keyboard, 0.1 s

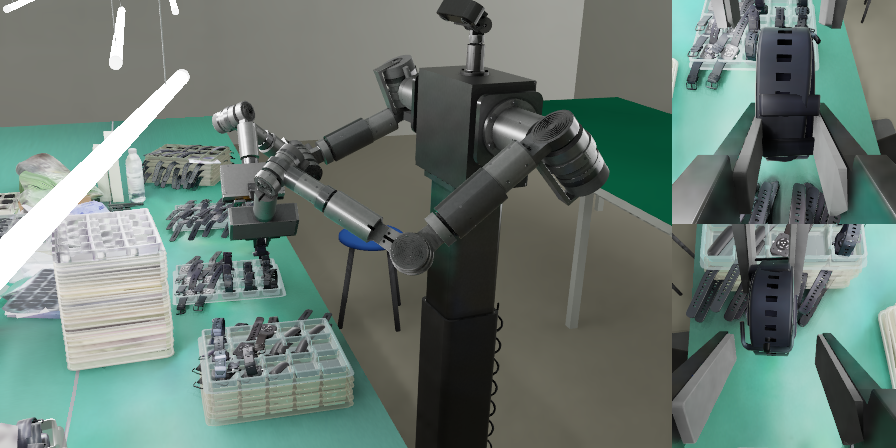R -193 634 1717, 12 82 -55, -98 0 -21, 39. L -178 653 1663, -13 70 70, 98 -1 20, 20. Camera 903, 0 34 94, 100 0 0

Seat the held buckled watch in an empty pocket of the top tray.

R> r4 w3 x1 L> d1 r5 s2 x7
